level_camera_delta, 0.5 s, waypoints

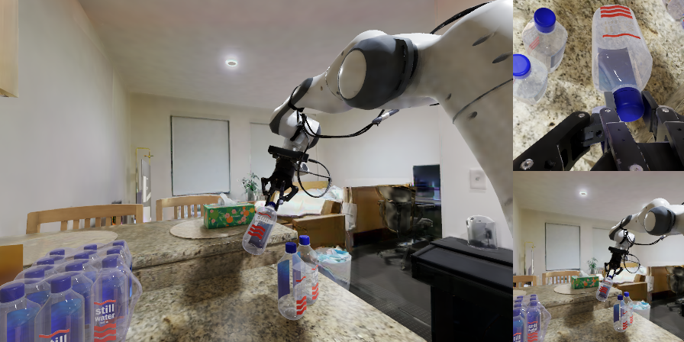R 49 107 685, -37 83 -43, -92 -26 29, 29. Camera 364, 0 -1 100, 100 2 0

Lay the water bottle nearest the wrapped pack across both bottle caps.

R598500464426537507471
